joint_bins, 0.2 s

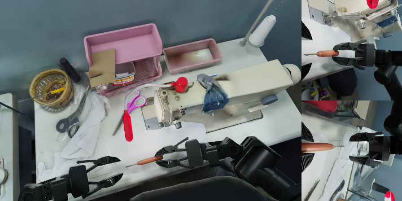R joints 31 -39 10 -131 -2 -8 53, 217 -27 70, 12 96 -26, 97 -5 25, 16. L joints 38 36 14 -138 10 -1 -72, 218 110 103, 7 -92 -38, -98 2 -22, 36. Camera 151 20 726, 39 -10 -91, -25 -97 0

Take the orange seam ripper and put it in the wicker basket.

128 128 128 128 128 128 128 0 123 129 120 129 123 124 130 99
